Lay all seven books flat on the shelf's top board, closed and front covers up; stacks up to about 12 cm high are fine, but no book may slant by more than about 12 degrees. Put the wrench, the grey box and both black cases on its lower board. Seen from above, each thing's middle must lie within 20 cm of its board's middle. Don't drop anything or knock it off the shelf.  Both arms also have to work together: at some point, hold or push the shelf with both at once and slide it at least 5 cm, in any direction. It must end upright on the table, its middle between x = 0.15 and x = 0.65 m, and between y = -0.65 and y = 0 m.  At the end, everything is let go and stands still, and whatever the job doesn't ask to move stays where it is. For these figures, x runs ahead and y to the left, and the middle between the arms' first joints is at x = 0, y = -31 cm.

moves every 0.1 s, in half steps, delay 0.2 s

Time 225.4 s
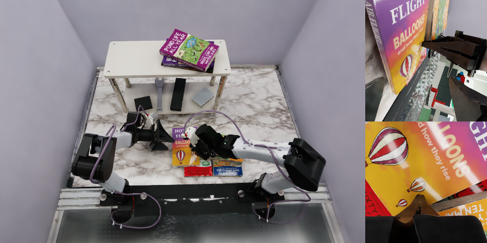C561 R514727333445580524544503590000 L486718342593536511535407507086

R491494513507506504500
R494494510505504503500
R497494505
R498494503
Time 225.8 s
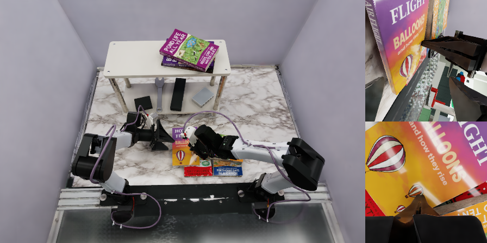C561 R513727334445578529546500589000 L486718342593536511535407507086

R498496499
R498496499
R498496499
R498496499
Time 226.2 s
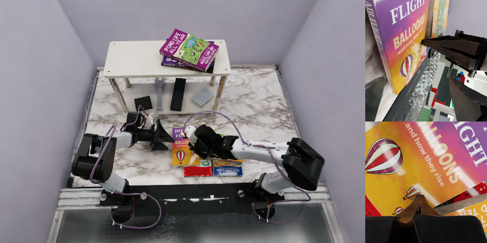C561 R513727335445578530547499588000 L486718342593536511535407507086

R498496499
R498496499
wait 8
L504516500
L506532502
L511540502
L514542504
L519526507
L524514511507502497500
L533506512507502497500
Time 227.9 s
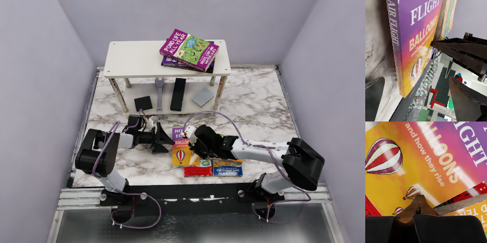C561 R513727335445578530547499588000 L486724341592537511536407510086

L536504511
L541502510
L543500511
L545502512
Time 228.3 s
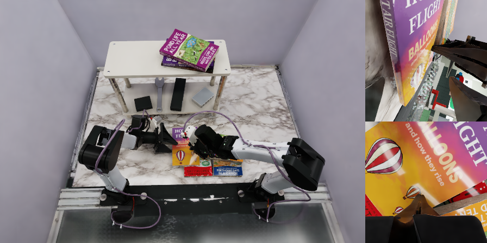C561 R513727335445578530547499588000 L490725342593536510536407509086

L545502512
R504470500 L545500515
R512442500 L544498516
R528422504500498500514 L534496517506498499500
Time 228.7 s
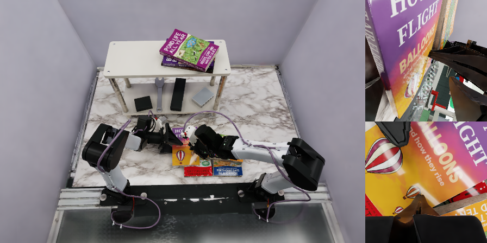C561 R513727335445578530547499588000 L496726341593537509536407509086

R544420509498496499507 L523496519506496499500
R573454511494492491524 L515492521507496500460
R596486514490488486515 L512490519507498500460
R596506506489484484514 L511486516508500498460
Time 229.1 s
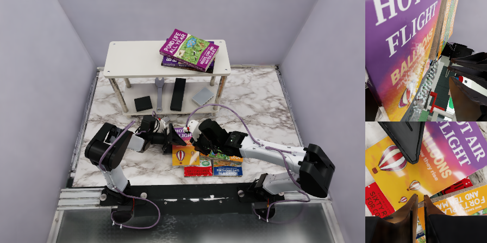C561 R515713336441575532547499589010 L500726341592537509536407510082

R596512502490480486522 L512484515507502497460
R591512499492476490521 L513484513507502497460
R594512501491476492516 L513484513507502497471
R596514497492478495521 L508498510502498501486
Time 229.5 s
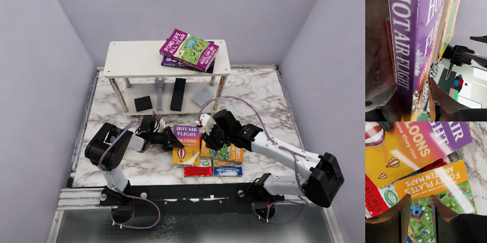C561 R529710340444578529545499589037 L500726342592537510536407509023

R595516492490480496520 L505502510501498503487
R593514488491480499514 L505502510501498503487
R592514485492482502500 L505502510501498503487
R592514483491482504500 L506502509
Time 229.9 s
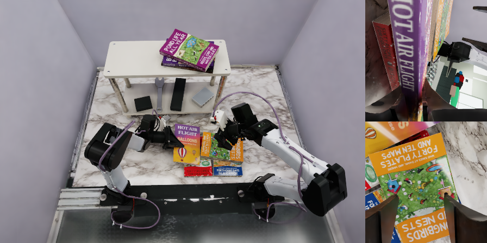C561 R544709344445579527542499591065 L501724342593535510534406507014

R587514482491484506500 L503502507
R586510481493486507500 L503496507
R580504482496490510500 L501490506
R578500486500492512500 L501484506
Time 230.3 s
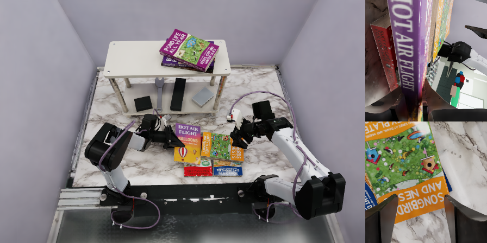C561 R560710345445580526542500591065 L501724342593535510535407507014

R575500486500494512500 L497462505
R576502485500496512500 L492440502
R575504483501496513500 L489420502
R544504483500494512500 L487402499505500496490
